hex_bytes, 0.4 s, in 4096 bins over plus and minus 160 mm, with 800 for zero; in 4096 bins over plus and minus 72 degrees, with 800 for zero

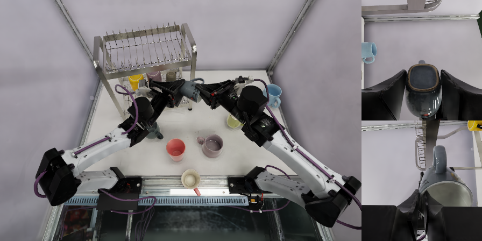R 57 459 400, -61 3 79, -1 100 -5, 7. L -8 492 434, 52 -12 85, -8 -99 -9, 51. Camera 848, -2 87 50, 100 2 0

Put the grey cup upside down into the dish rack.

7E680C7FD8017F17FBABC7F77FF7FF7FE7FA7FDE20
